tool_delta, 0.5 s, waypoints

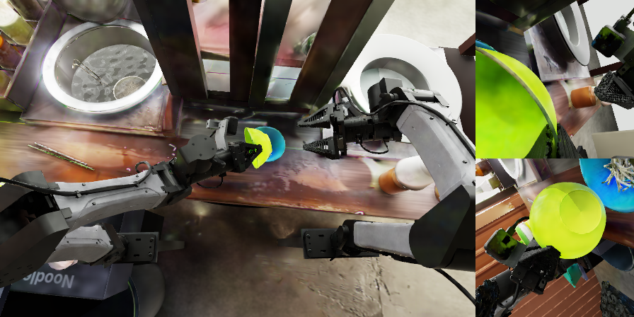R 178 533 246, -90 44 6, 36 80 -48, 72. L 64 573 225, 85 31 42, 45 -84 -31, 5. Camera 730, 2 94 33, 100 -2 0

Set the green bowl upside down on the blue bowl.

R500500500500500500499 L512553498473506496495
